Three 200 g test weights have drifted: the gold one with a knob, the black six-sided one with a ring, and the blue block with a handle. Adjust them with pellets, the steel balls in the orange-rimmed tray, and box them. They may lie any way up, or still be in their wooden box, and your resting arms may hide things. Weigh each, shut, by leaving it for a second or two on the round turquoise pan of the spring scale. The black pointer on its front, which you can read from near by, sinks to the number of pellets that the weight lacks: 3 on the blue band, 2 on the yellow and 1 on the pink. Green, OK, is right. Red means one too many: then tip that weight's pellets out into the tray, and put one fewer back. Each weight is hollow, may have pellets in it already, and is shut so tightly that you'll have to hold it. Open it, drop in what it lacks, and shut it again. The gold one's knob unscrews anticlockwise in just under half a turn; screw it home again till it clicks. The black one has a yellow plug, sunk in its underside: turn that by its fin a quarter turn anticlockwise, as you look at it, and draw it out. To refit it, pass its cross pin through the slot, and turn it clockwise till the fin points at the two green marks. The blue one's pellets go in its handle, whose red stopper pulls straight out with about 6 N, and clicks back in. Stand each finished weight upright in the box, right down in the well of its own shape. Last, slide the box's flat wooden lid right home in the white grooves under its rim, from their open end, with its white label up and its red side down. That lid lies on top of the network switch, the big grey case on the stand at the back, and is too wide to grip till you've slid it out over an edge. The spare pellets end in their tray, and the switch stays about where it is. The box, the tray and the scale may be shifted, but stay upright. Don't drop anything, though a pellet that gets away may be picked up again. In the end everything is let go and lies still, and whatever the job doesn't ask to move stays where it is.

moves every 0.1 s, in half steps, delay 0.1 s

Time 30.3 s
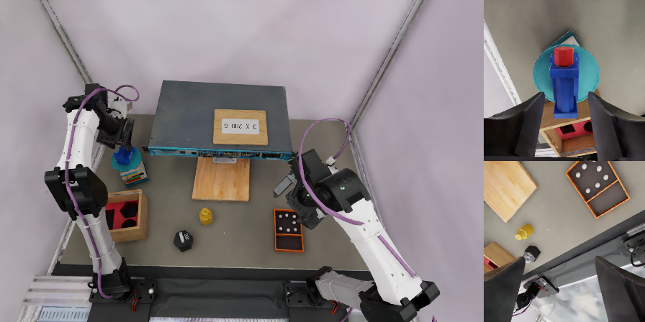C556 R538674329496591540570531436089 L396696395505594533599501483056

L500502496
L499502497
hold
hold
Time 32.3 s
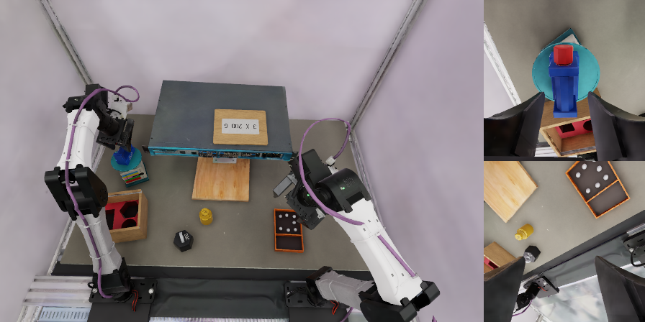C556 R538674329496591540570531436089 L396696395505594532599500484055

L499518506500498500491
L497520510
L496518516
L496516520506496501500
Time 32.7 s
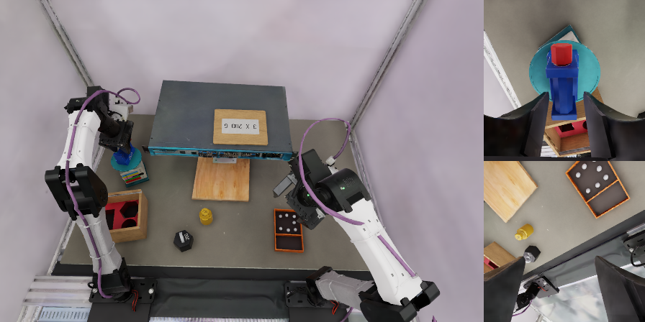C556 R538674329496591540570531436089 L397699394505595530599500484045

L497514519506496501500
L497510517505496503500
L497502514505498503500
L495498513506498501500
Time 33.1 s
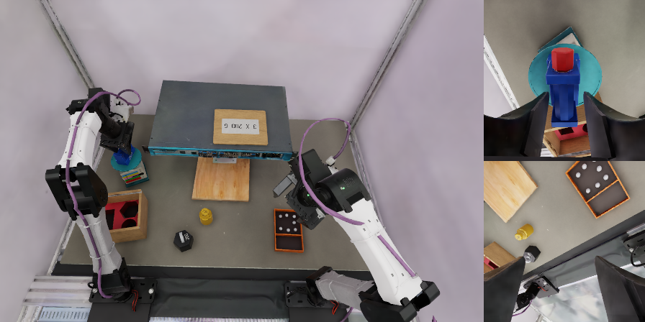C556 R538674329496591540570531436089 L396701394505595530599500485045

L495500513
L497500514
L499500511
L501500507
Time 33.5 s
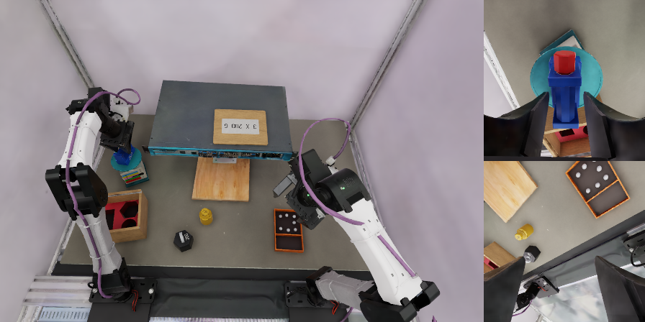C556 R538674329496591540570531436089 L396700395505595532599500485045

L498502503
hold
hold
hold
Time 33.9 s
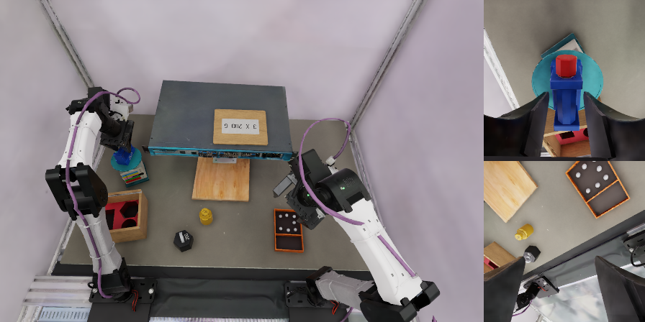C556 R538674329496591540570531436089 L396700396504594533599501485045

hold
L501500498499500502460
L501500498499500502460
L501500498499500502467
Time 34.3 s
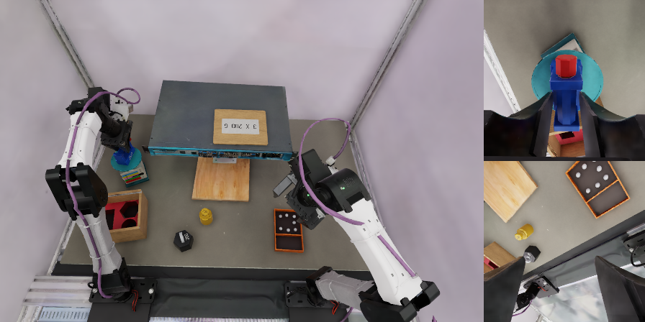C556 R538674329496591540570531436089 L396700396504594533599501485028

L498500499500500500479
L498500499499500502479
L498500499500500500479
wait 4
R496494500504486500460 L501482498
